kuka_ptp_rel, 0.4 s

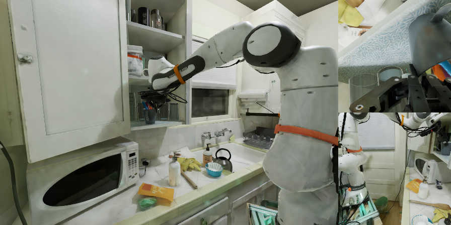R joints -47 3 28 -102 -31 130 72, 627 -305 451, 30 -51 -81, 95 27 18, 8. Camera 207 454 516, 39 -91 -9, -92 -39 -1

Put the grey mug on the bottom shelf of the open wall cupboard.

PTP_REL {A1 -0.11, A2 0.16, A3 0.18, A4 0.31, A5 0.16, A6 -0.37, A7 0.06}
GRIP(37.8)
